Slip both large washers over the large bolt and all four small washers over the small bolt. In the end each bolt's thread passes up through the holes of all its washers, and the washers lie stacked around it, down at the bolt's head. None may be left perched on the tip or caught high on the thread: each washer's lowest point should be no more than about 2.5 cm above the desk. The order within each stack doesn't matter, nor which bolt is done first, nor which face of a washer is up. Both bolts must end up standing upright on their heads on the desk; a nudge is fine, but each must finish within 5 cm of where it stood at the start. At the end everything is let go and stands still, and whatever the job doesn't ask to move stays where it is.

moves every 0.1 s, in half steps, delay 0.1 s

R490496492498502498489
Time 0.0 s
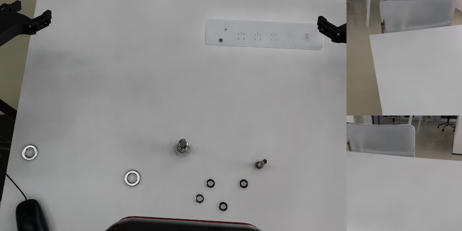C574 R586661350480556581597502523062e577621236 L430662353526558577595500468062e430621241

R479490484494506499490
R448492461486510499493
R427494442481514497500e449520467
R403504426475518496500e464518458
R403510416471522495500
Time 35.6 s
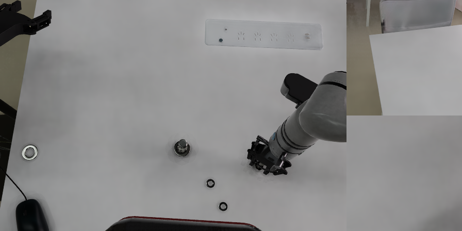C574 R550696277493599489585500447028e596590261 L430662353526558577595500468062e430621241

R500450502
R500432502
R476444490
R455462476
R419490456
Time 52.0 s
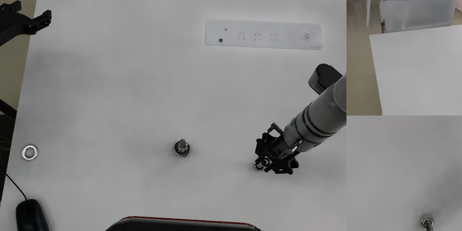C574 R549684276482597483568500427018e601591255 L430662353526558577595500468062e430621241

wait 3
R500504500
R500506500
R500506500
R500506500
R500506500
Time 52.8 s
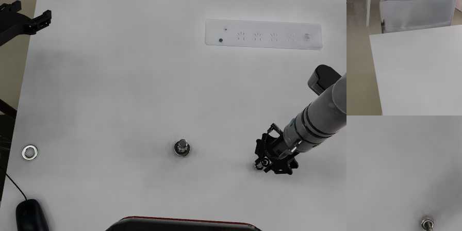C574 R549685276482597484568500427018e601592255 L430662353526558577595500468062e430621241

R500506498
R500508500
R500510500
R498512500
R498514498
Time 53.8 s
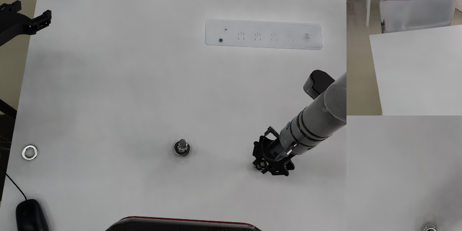C574 R549691276482597484568500427018e600595254 L430662353526558577595500468062e430621241

R498514500
R500516498
R498516498
R500514498
R498508500
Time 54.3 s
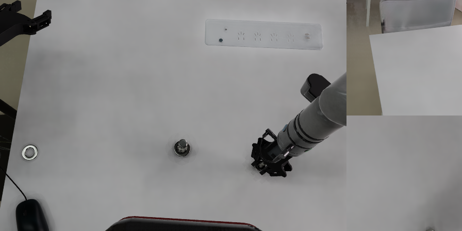C574 R549695276482597484568500427018e599597254 L430662353526558577595500468062e430621241

hold
hold
hold
hold
R500500500500500500514 L499488492496502501487
R500500500500500500511 L497478482491506504487
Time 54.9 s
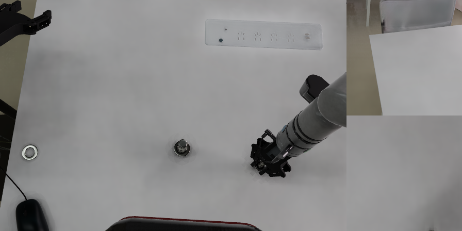C574 R549695276482597483568500427019e598597254 L430661353526558577595499468060e428620241

R500486500500500500507 L489468449480516512491
R500474500 L483466418468524516500
R503446504502500500500 L470484392458530524500
R505426507504498497500 L469502375450536529500
R523418538514486487500 L469520372450538536500
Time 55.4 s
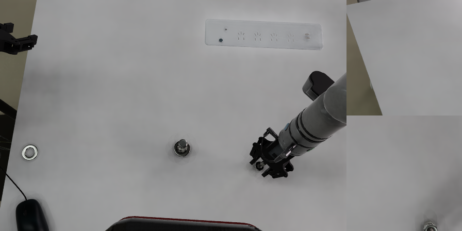C574 R549688276482597484568500427028e600593255 L428658333530580552587499450050e418614244

R538418564522476478500 L467528376452538539500
R549428591530470474500 L470540379455538541500
R555438602532466474500 L473544383457538542500
R555450602533468478500 L478550388461536544500
R550460597531472482500e503480504 L481554398467534543500e501506494
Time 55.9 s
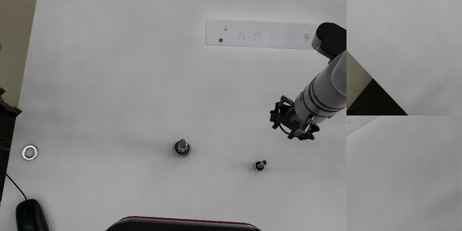C574 R559671295502600504584500446028e600581262 L421668301507600506565500424050e411607248

R543474580524480486500e506494497 L493552418476528535500e502508489
R536482563517486491500 L495546436483522528500
R526490540511492494500 L502534467489514518500
R517492527508496497500 L509524484492508512500
R508498511 L506510499497504507500
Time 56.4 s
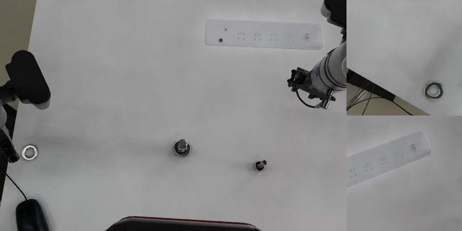C574 R567666311509597521591500459028e601578262 L419679284480597489548500412050e413609247

R505498505 L504502501
L500500502
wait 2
L502512502
L502522502
L502538502
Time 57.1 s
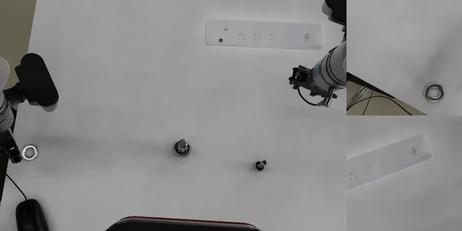C574 R568666312509597522592500460028e601578262 L420681285478597489547500412050e415610248

L502550498
L501552496
L502548498
L502542498
L502536498
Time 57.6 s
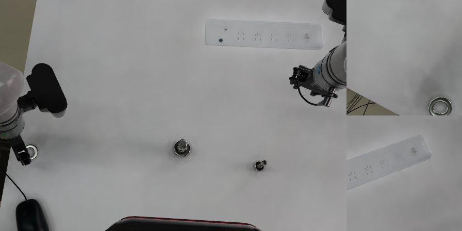C574 R568665312510597522592500460028e601578262 L420692285478597489547500412050e417612246

L502528498
L500520498
L500516498
L499514496
L501508496
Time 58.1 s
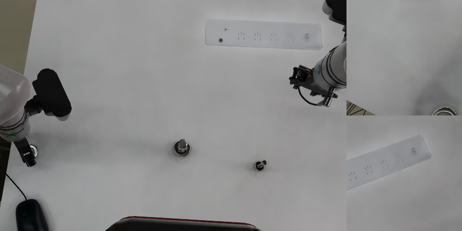C574 R568665312510597522592500460028e601578262 L420698285478597489547500412050e419614246

L499504496
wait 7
L500502498
L499504494
L499504496
L502504500
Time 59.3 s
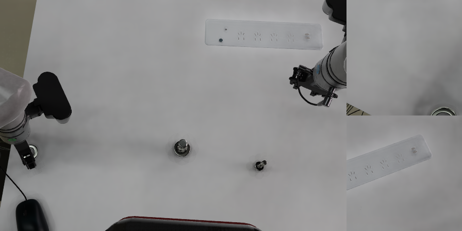C574 R568665312510597522592500460028e601578262 L420699284478597488547500412050e419614245

L502504502
L502504502
L500504502
L500504500
L500500500
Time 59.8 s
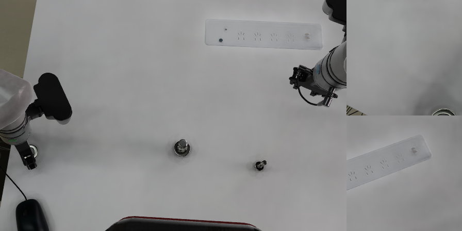C574 R568665312510597522592500460028e601578262 L420700284478597488547500412049e419614245

hold
L500498500
hold
L500500500500500500495
L500500500500498500495
L502502500500498500492
L502502500500500500492
L502502500500500498492
L502502500500500498492
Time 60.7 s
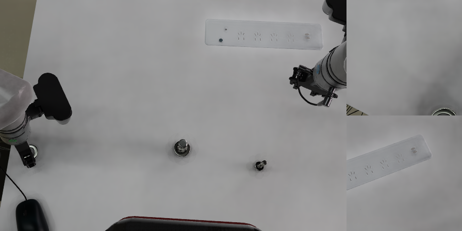C574 R568665312510597522592500460028e601578262 L420700284478597488547500412038e419614245

L502502500500498500492
L502500500500498500492
L502500500500500500495
L506492499500498498495
L508482499500494498506
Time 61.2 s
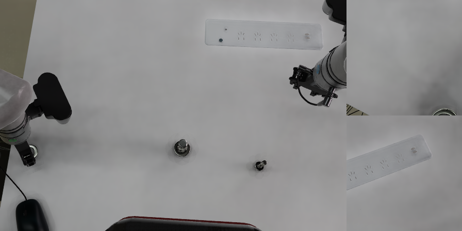C574 R568665312510597522592500460028e601578262 L420700284478597488547500412035e420614245

L538472499500478500500
L565466498500468502500
L604464500502460500500
L619464497502452500500
L631464497502448498500
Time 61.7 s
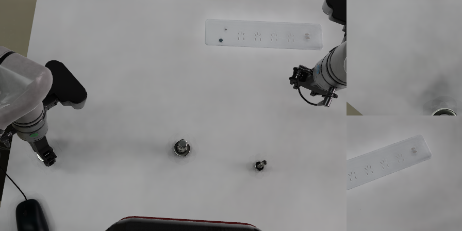C574 R568665312510597522592500460028e601578262 L434693282482597482571500430035e427615250

L633466494500446498500
L631470493500446498500e563488535
L631470493500446498500e557484532
L627470495500444498500
L629472495500444500500
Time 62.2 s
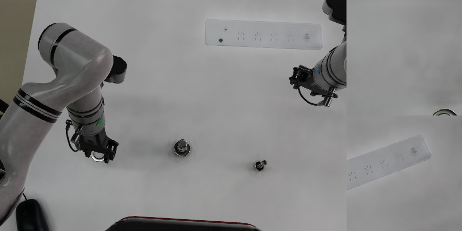C574 R568665312510597522592500460028e601578262 L470684280495597476598500482035e446614258

L633474492500446500500
L633474492502446500500e552478519
L624478498502452498500e533470527
L614480502502458498500
L589486510502464500500
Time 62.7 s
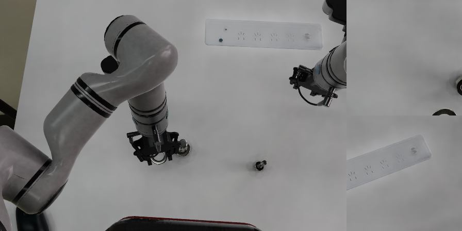C574 R568665312510597522592500460028e601578262 L501679279507597476595501532035e459609262

L576492507502472498500
L544500508502480500500
L522504510502488500500
L508504509500494500500e494490511
L503500504e492490512
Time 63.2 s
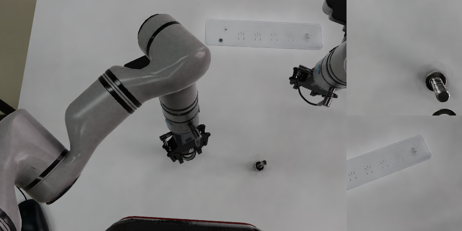C574 R568665312510597522592500460028e601578262 L511679280511597478588500547035e463605264

L499496506
L499498506
hold
hold
hold
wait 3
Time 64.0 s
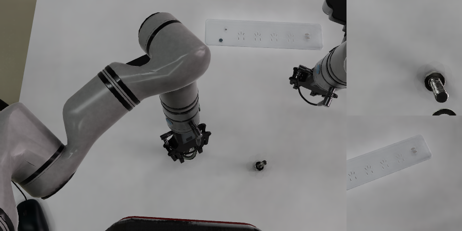C574 R568665312510597522592500460028e601578262 L511679281512597478588500547035e462604266

hold
L497500507
L492500514
L489502520
L490506524e485480521
L493508518e485480519
L495508515
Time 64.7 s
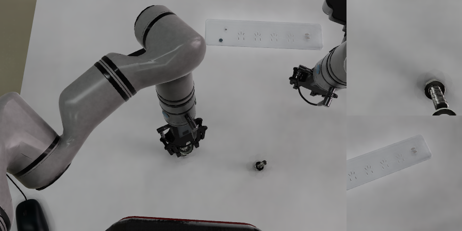C574 R568665312510597522592500460028e601578262 L510680284511597478589500547035e461602268

L497508507
L498506502
L500506500
L500506498e490490510
L500506498e488488512
